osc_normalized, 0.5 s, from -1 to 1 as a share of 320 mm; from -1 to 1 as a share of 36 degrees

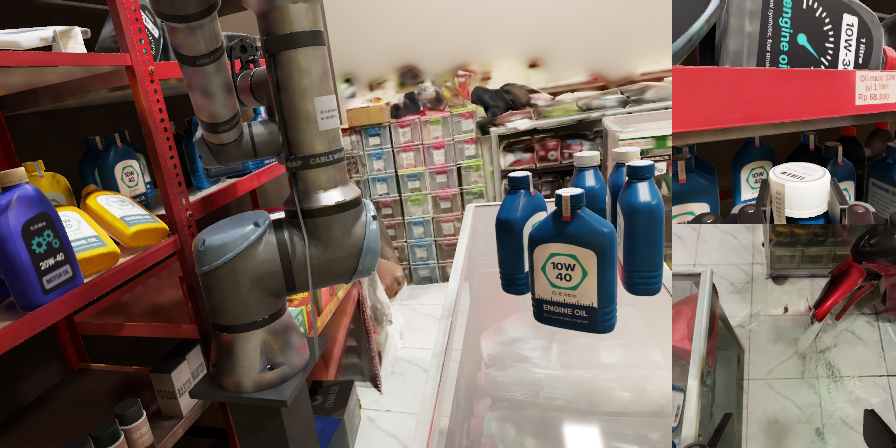R 376 -456 408, 46 -2 -89, -1 -100 2, 87. L 439 660 414, 44 90 0, 90 -44 0, 41. Camera -551 8 391, 89 36 -28, 32 -93 -16

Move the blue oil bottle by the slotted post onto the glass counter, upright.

[0.000, 0.000, 0.000, 0.000, 0.000, 0.000, -1.00, 0.009, -0.030, 0.013, -0.004, 0.011, -0.044, 0.99]
